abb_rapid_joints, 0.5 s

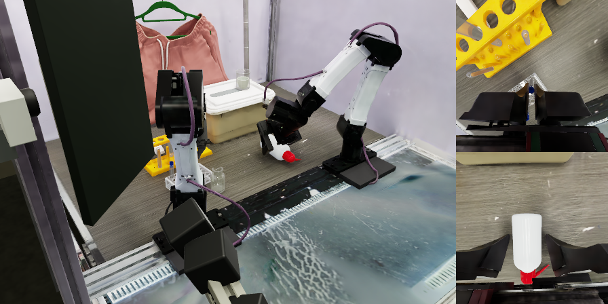R joints 59 77 28 -16 39 53, 194 -138 30, 70 -2 -71, -3 -100 0, 85. L joints -34 74 42 -25 -3 -3, 243 148 80, 47 -26 -84, -50 -87 -1, 12. Camera -684 659 723, 71 -48 -52, -57 -82 0
T_ROB_R: MoveAbsJ [59.0,76.6,28.0,-16.2,38.8,52.7], vmax, fine, tool0;
T_ROB_R: g_MoveTo 84.9;
T_ROB_L: MoveAbsJ [-34.1,73.7,42.0,-25.2,-2.8,-3.4], vmax, fine, tool0;
T_ROB_L: g_MoveTo 11.6;

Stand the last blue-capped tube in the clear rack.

T_ROB_R: g_MoveTo 85.5;
T_ROB_L: MoveAbsJ [-34.2,74.8,42.0,-24.7,-2.8,-3.4], vmax, fine, tool0;
T_ROB_L: g_MoveTo 0.0;
